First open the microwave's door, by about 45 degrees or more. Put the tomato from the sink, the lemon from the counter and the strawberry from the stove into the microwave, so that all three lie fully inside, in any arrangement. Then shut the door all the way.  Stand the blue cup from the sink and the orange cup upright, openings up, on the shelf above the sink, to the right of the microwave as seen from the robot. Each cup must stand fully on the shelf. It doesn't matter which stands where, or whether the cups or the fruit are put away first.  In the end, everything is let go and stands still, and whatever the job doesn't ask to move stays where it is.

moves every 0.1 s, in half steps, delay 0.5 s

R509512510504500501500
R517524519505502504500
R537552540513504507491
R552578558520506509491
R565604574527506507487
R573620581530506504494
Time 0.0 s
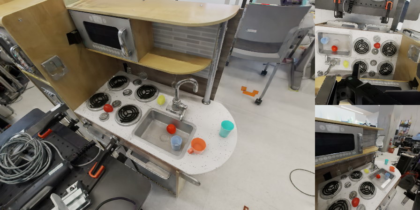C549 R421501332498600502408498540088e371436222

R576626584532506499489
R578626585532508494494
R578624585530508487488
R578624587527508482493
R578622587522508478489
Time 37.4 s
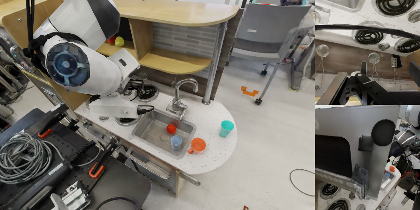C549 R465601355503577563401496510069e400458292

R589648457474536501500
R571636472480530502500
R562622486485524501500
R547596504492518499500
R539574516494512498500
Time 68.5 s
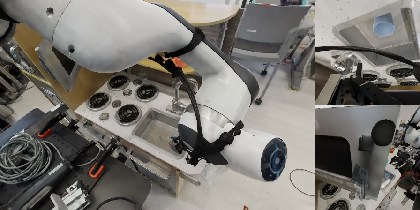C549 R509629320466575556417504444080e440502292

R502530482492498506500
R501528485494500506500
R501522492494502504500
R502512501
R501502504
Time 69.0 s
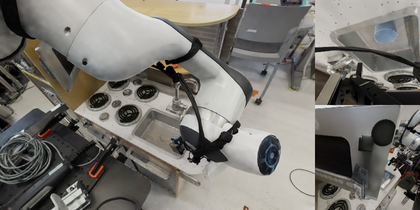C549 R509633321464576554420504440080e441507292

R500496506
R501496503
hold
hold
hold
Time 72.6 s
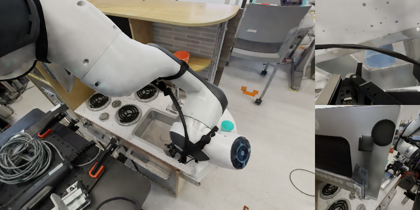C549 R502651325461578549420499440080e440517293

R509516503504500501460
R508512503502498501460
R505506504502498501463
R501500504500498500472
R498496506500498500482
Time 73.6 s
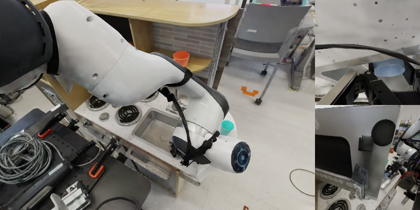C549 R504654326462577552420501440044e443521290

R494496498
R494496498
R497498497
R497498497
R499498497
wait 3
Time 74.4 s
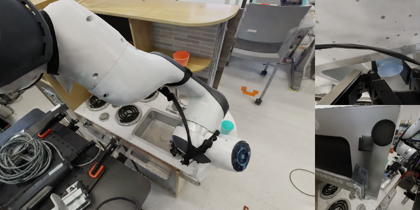C549 R504654326462577552420501440040e443521290

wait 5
R499480504
R496464505
R493428513501504498500
R489396519503508499500
R482362532504520501500
R475340540506532502500
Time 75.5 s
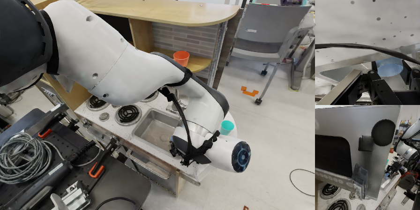C549 R504654326461577551420500440040e442520290

R468330548508548503500e439314510
R464330555508562501500e426306499
R461332556511570500500
R457332555511572500500
R455330550509570499500
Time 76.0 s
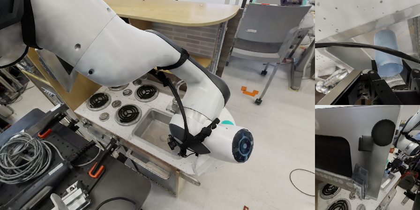C549 R503641328464577552417499444040e439508294

R459328543507568498500
R464326547507566498500
R470324549510564497500
R478330562512562496500
R484336575514562496500
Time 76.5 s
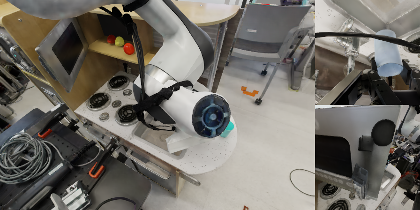C549 R497612339483575564403499475040e425479295

R495362585514556496500
R505386593514550496500
R526430594510538495500
R547464595508528496500
R565496593504518495500
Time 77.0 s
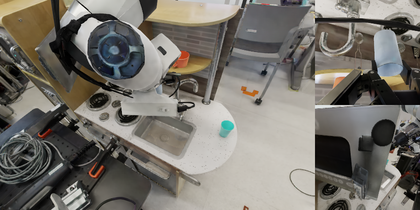C549 R489585350508573567401500513040e406455287

R576520590502514494500
R573530576500512494500
R569532564500510494500
R560520547500510494500
R555506532502508494500
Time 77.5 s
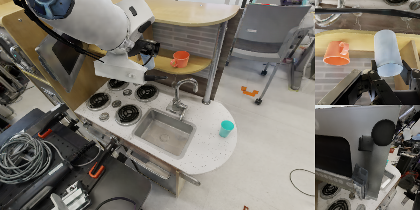C549 R485570366523569568406498534040e397449283

R549496524504508495500e524522515
R546490520504508495500
R543490517504508495500
R541490516502508494500
R533492516502506494500
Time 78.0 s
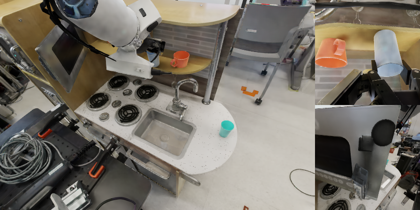C549 R489575375525570567407498536040e398456292

R523494514502504494500
R513498511
R504500506
hold
hold
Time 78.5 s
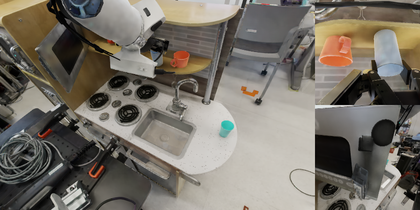C549 R492575376527569567408499539040e400458293

R499498497
R499496497
R497496497
R497496497
R497496497
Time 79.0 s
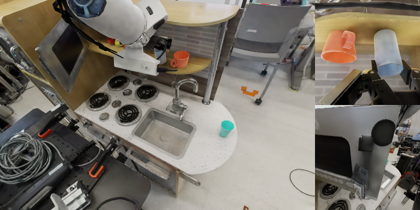C549 R495575378529568567408500540040e401459294

R497496497
R497496497
R497496497
R497496497
R497496497
R497498497
R497498497
R497498497
R497498497
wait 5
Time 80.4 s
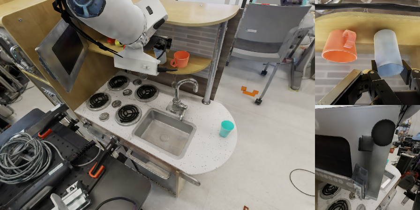C549 R495574378529568567408500540040e401459294

hold
R499502502500498500524
R499502502500498500524
R499500502500498500521
R499500502500498500512
hold
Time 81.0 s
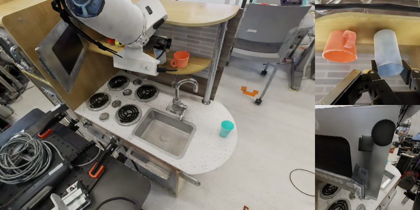C549 R495574377529568567408500540040e401459294

hold
R493488491
R488476481
R462450463496490499500
R439428451492484497500
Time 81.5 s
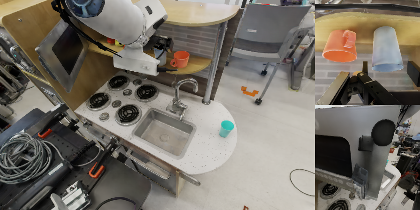C549 R495574377529568567408501540064e401459293

R402412448486470493492
R371402450482460490492
R346406461477450486489
R335414469476446483494
R333426480476444483489
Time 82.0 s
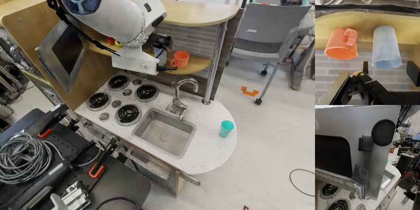C549 R493571375528569567407502538063e400456290

R338434485477442481493
R346440491478446479489
R355442491480450478494
R357444496483456475488
R360446500488458474493
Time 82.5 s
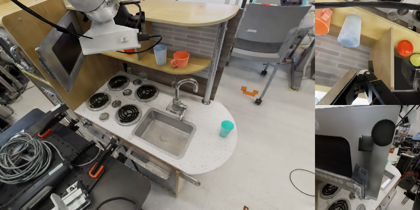C549 R471556370514575565401514506048e393442271

R355450502488464473486
R353452503491468471491
R356458505492478470483
R361464504494486468490
R381476496492498468486
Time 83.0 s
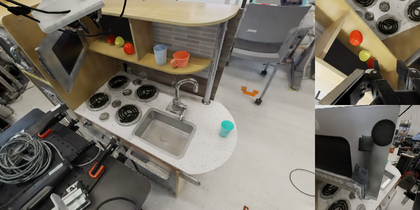C549 R441548370500584555410524464031e389435252

R397484491490506469493
R434498477485518471493
R465504467482530473500
R496520463483536477500
R512532466484538479500
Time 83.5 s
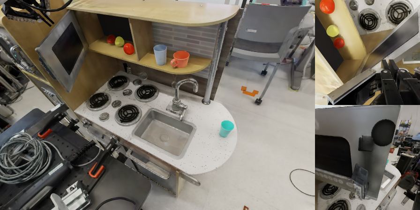C549 R410541370504588546428535440008e383434241

R519550481489534488500
R518564496494528492500
R511562510499520497500
R506556519501514503500
R499534527504510506500
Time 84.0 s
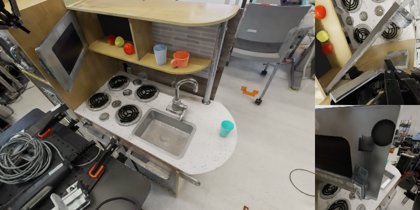C549 R397545363524591533431540440000e374434238

R495514532507508505500
R491502537511506506500
R491494539511506504500
R491494539511506504500
R493494538511506506500
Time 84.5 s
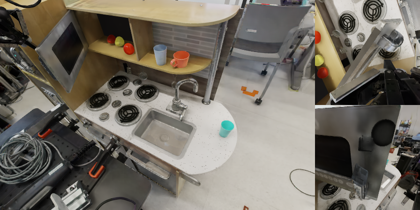C549 R400555357534591522427541445000e373434243

R495496532509504505500
R496500524505504504500
R498502512
R498502506
hold
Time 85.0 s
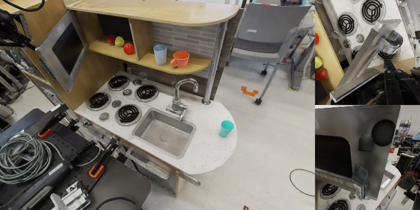C549 R400557357534591522427541446000e374434245

hold
R501498496
R501498496
R518498496
R535498496
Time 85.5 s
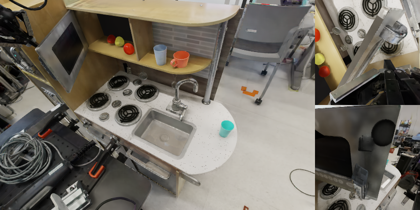C549 R399557361533591524424541449000e375434247

R572498500506500496500
R603498502511502493500
R624502510516504491500
R633506515518508491500
R630508529520510492500
R628506545521510495500
R622506564525510496500
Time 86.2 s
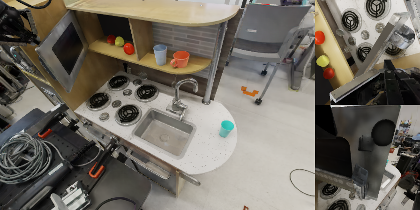C549 R405556362534590526425543450000e377434248

R620506576525508496500
R609508587525508496500
R601508593525508496500
R584506593522506497500
R570506590520506498500
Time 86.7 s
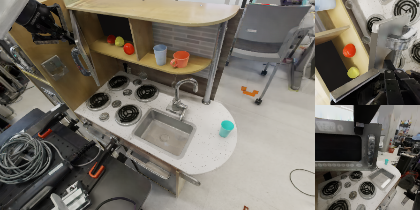C549 R429555365543583536427555460000e384435253

R555506579515504499500
R545504571511502500500
R533504556509502499500
R527502543506502500500
R517502529
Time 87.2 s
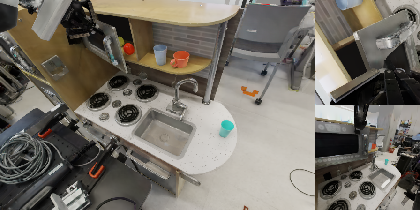C549 R448555378548575546428563472000e398440263

R510502519
R510498519
R510496519
R510496519
R510496519
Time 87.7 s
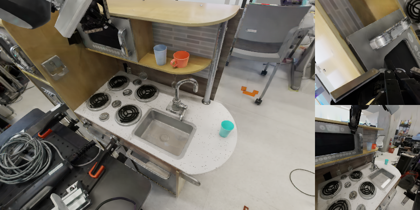C549 R455556388548572550427564477000e405444269

R510496519
R510496519
R510496519
R510496519
R501498503502502494500
R493500489504504495500
R475506457508510490500
R460512427509516486500
R450514402510520482500
R447508392511524481500
R457494406511520481500
R467486420509518480500
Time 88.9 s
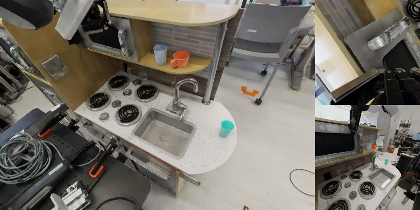C549 R454557388548571551427565479000e405444269

R483478445508512484540
R496476465505508487540
R502476477503506491540
R506478483503504491540
R505482485503504492540
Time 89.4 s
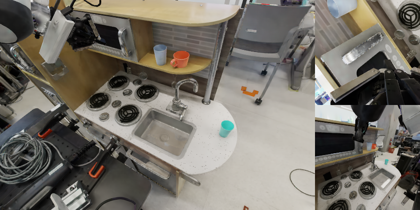C549 R446563375556566549429569489000e399441266

R505484485501504492540
R502486488500502494540
R499488491501502496540
R500492494501502498533
R501498496501502498524
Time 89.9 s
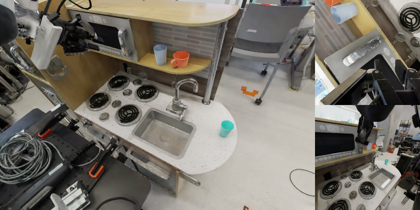C549 R444563371560563549430571493034e395439264

R503502499500500500515
R499504502499500502507
R501504503
R499504504
R499504504
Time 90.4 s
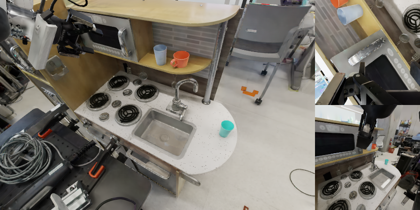C549 R444560369563561549433574494077e393438262

R499504504
R499504504
R499504504
R499504504
R499504504
R499504504
R499504504
R501504504
R501502504
R503502503
R501502503
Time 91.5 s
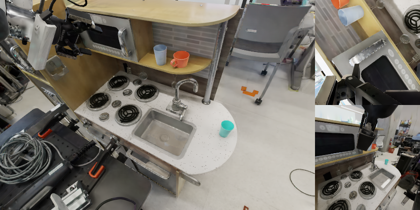C549 R444560369563561549433574494088e393438262

hold
hold
hold
hold
hold
hold
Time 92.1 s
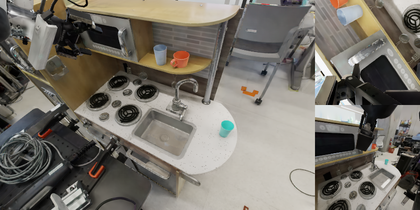C549 R444561369562561549432574494088e393438262

hold
hold
hold
hold
hold
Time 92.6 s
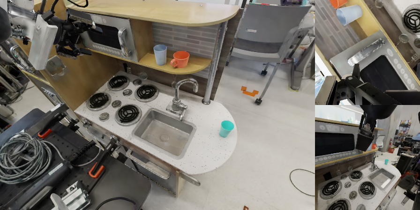C549 R444561370562561549432573494088e393438262

hold
hold
hold
hold
hold
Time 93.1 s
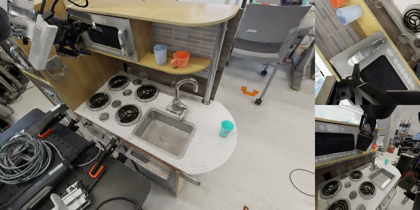C549 R444561370562561549432573494088e393438262

done
